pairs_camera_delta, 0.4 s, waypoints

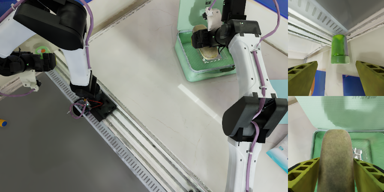R 240 -227 742, -15 -21 97, 97 -20 11, 63. L -404 -144 718, 0 -30 95, -100 -3 -1, 82. Camera 692, 1 -43 -90

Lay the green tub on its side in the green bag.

R: position x=+0 y=-1 z=-1 rotation rx=+0.3 ry=-0.2 rz=-0.2 grip=-5 | L: position x=-2 y=+0 z=+0 rotation rx=+1.8 ry=-0.1 rz=-3.4 grip=-1
